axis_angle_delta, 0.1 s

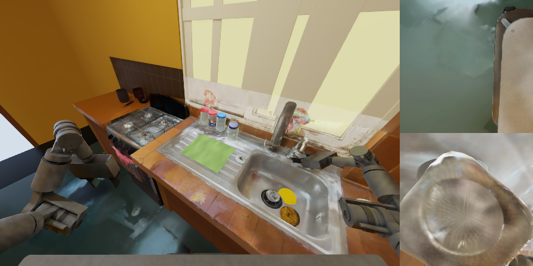R 623 -583 200, 69 33 -65, -41 91 2, 58. L 402 401 292, -2 -2 -100, -2 -100 2, 82. Base. Camera 71 2 809, 80 0 -60, 0 -100 0

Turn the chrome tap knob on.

right position: 0.1 -0.2 0.0; rotation: -0.42 -0.52 -0.74 0.5; gripper: 3.4
left position: 0.0 0.0 0.0; rotation: 0.04 -0.55 0.83 0.1
base: 0.0 0.0 0.0
